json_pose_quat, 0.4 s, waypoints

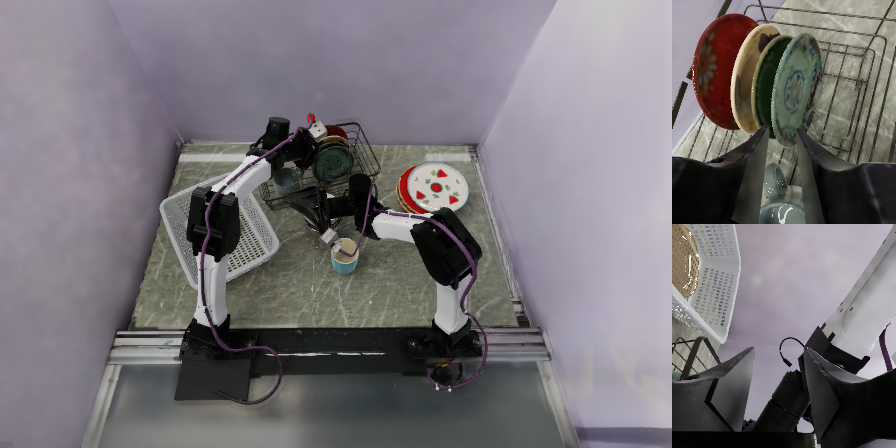R 326 102 232, -17 99 -3, -14 1 99, 48. L 559 54 163, 58 -68 -45, -81 -56 -19, 29. Camera -178 3 969, 51 -2 -86, -1 -100 1
{"right": {"position": [0.326, 0.102, 0.232], "rotation": [0.010, 0.109, -0.710, -0.696], "gripper": 0.048}, "left": {"position": [0.559, 0.054, 0.163], "rotation": [0.165, 0.731, -0.439, 0.496], "gripper": 0.029}}

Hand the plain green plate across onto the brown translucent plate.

{"right": {"position": [0.326, 0.103, 0.232]}, "left": {"position": [0.579, 0.040, 0.135], "rotation": [0.163, 0.729, -0.439, 0.500], "gripper": 0.028}}
